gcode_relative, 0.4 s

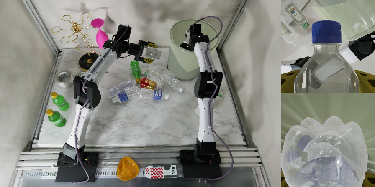R 616 -307 124, 53 -1 -85, 0 -100 1, 56. L 459 -85 272, -7 -96 -28, 72 -24 66, 50. Camera -164 -10 951, 50 0 -87, -1 -100 -1

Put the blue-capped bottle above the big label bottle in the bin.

T1 G91 G1 X-0.7 Y-0.5 Z-2.0 A0.1 B0.2 C-0.1 S15.6
T2 G91 G1 X-0.6 Y-0.5 Z-0.5 A-0.1 B0.1 C-0.1 S8.4
